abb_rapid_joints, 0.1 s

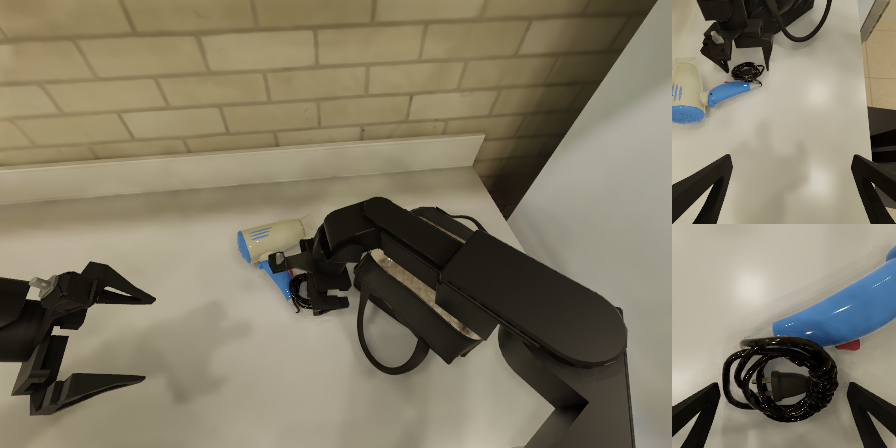R joints -99 24 104 -65 -92 60 58, 618 -64 26, -6 34 -94, 98 18 0, 99. L joints 123 -57 -103 108 114 -30 -56, 474 136 202, 14 -66 -73, -99 -16 -4, 91. Torso joints 140. Base. Camera 340 -91 569, 63 -4 -78, -5 -100 0
T_ROB_R: MoveAbsJ [-99.3,23.5,104.3,-65.4,-91.9,59.6,57.7], vmax, fine, tool0;
T_ROB_R: g_MoveTo 98.5;
T_ROB_L: MoveAbsJ [123.0,-57.1,-102.7,107.8,113.8,-30.1,-56.3], vmax, fine, tool0;
T_ROB_L: g_MoveTo 91.1;
Set_torso [140.0];
Set_base [0.0,0.0,0.0];

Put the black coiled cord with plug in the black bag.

T_ROB_R: MoveAbsJ [-97.6,23.5,102.4,-65.5,-91.0,59.2,58.7], vmax, fine, tool0;
T_ROB_R: g_MoveTo 100.0;
T_ROB_L: g_MoveTo 92.2;
